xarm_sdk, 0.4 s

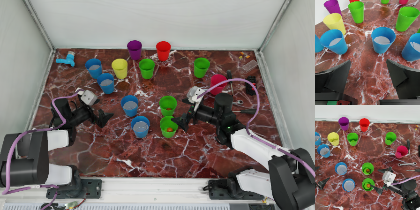R 275 -93 154, 48 85 -23, -88 48 -6, 90. L 315 217 101, 70 -68 -23, -70 -71 -2, 90. Camera -170 -6 923, 52 0 -86, 1 -100 1
right.set_servo_cartesian([275.0, -92.9, 153.6, -164.2, 76.3, -103.4])
right.set_gripper_position(847)
left.set_servo_cartesian([314.9, 217.3, 101.0, -174.0, -76.7, -50.6])
left.set_gripper_position(845)

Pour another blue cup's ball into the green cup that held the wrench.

right.set_servo_cartesian([409.5, -46.5, 160.1, -174.0, 75.9, -122.0])
right.set_gripper_position(849)
left.set_servo_cartesian([362.6, 245.1, 103.1, -176.1, -75.6, -41.1])
left.set_gripper_position(847)
